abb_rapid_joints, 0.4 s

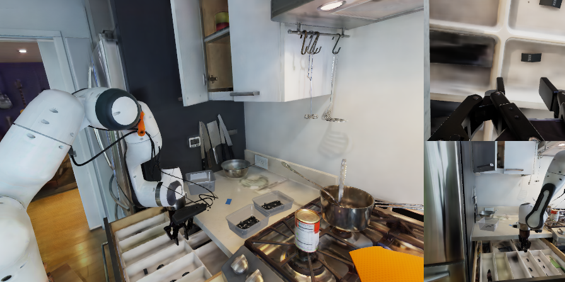R joints -3 39 8 -126 -25 162 -51, 509 65 -71, -2 -5 -100, -97 22 1, 46. Camera 6 -579 580, 75 62 -25, 62 -78 -9
MoveAbsJ [-2.5,38.7,7.5,-126.1,-25.2,162.4,-50.7], vmax, fine, tool0;
g_MoveTo 45.7;

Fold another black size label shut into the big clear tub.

MoveAbsJ [1.9,46.6,1.2,-127.2,-28.3,173.1,-47.8], vmax, fine, tool0;
g_MoveTo 45.6;
